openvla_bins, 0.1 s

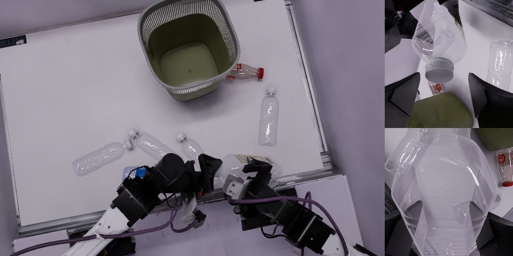R 154 126 844, -54 -47 70, 30 -88 -35, 72. L 52 119 786, 85 12 51, -48 55 68, 76. Camera 1030, 0 -9 -100

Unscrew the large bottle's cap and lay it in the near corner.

128 128 127 128 127 127 169 128 128 128 128 128 128 226
